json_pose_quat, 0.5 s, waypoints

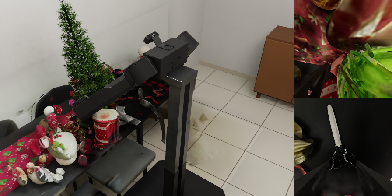R 613 -303 774, 12 1 -99, 7 -100 0, 65. L 529 256 784, 10 -8 -99, 35 -93 11, 65. Base. Camera -711 1195 2069, 51 -65 -56, -78 -62 0
{"right": {"position": [0.613, -0.303, 0.774], "rotation": [0.004, -0.997, -0.035, -0.063], "gripper": 0.065}, "left": {"position": [0.529, 0.256, 0.784], "rotation": [0.047, 0.982, 0.180, 0.042], "gripper": 0.065}, "base": [0.000, 0.000, 0.000]}

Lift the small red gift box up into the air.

{"right": {"position": [0.613, -0.303, 0.794], "rotation": [0.007, -0.997, -0.034, -0.067], "gripper": 0.078}, "left": {"position": [0.535, 0.243, 0.786], "rotation": [0.053, 0.982, 0.177, 0.042], "gripper": 0.042}}
